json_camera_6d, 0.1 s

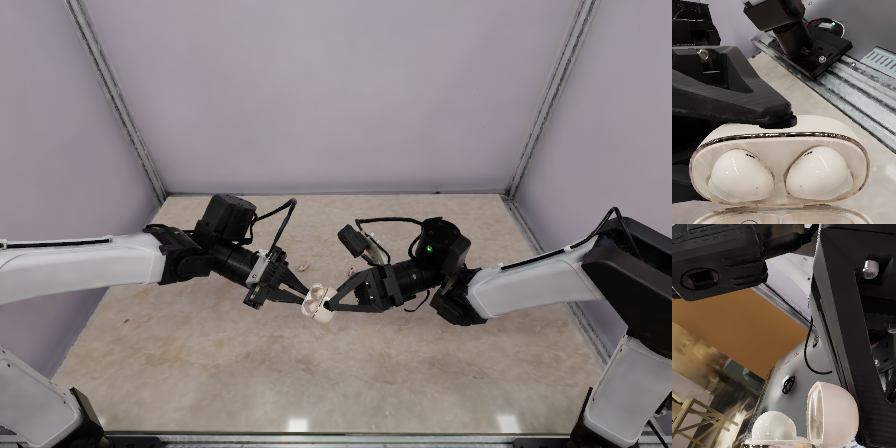R -2 122 524, -92 24 -31, -25 24 94, 23. L -44 124 555, 90 43 -5, -43 85 -31, 7. Camera 674, -2 -75 -67
{"right": {"position": [-0.002, 0.122, 0.524], "rotation": [-0.300, -0.941, 0.158, -0.248, 0.237, 0.939], "gripper": 0.023}, "left": {"position": [-0.044, 0.124, 0.555], "rotation": [0.086, -0.299, -0.950, -0.425, 0.852, -0.307], "gripper": 0.007}}

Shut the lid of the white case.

{"right": {"position": [-0.002, 0.122, 0.524], "rotation": [-0.301, -0.941, 0.156, -0.249, 0.236, 0.939], "gripper": 0.000}, "left": {"position": [-0.042, 0.124, 0.553], "rotation": [0.121, -0.309, -0.943, -0.408, 0.851, -0.331], "gripper": 0.006}}
